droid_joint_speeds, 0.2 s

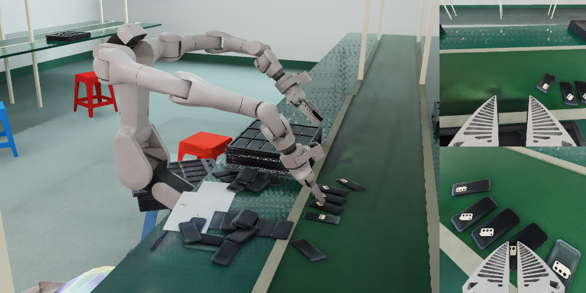R joints -1 -14 -107 -39 89 -40 14, 758 -65 23, 44 30 -85, 57 -82 0, 13. L joints -2 80 88 -110 -112 37 35, 675 336 193, 71 -4 -70, -6 -100 0, 60. Camera 953 -1671 799, -32 88 -34, 94 34 0

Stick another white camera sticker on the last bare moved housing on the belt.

[0.04, -0.06, 0.02, -0.09, 0.02, -0.01, -0.02, 0.83, 0.00, 0.00, 0.00, 0.00, 0.00, 0.00, 0.00, 0.50]
